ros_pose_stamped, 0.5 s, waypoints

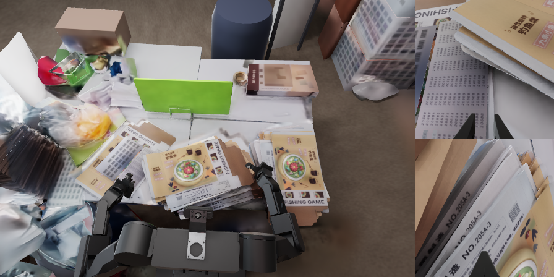R 501 -326 119, 75 -12 -65, 56 -41 72, 0. L 361 386 142, 72 -25 -65, -47 -86 -19, 15. Camera -101 -35 1410, 51 2 -86, 5 -100 1
right_pose: {position: {x: 0.5007, y: -0.3264, z: 0.1189}, orientation: {x: 0.776, y: 0.470, z: 0.321, w: 0.271}}
right_gripper: {position: 0.0000}
left_pose: {position: {x: 0.3615, y: 0.3861, z: 0.1424}, orientation: {x: 0.869, y: -0.262, z: 0.419, w: 0.015}}
left_gripper: {position: 0.0148}

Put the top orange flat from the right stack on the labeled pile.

right_pose: {position: {x: 0.5258, y: -0.4122, z: 0.1068}, orientation: {x: 0.803, y: 0.423, z: 0.306, w: 0.288}}
left_pose: {position: {x: 0.3632, y: 0.4238, z: 0.1227}, orientation: {x: 0.834, y: -0.370, z: 0.407, w: -0.023}}
left_gripper: {position: 0.0099}
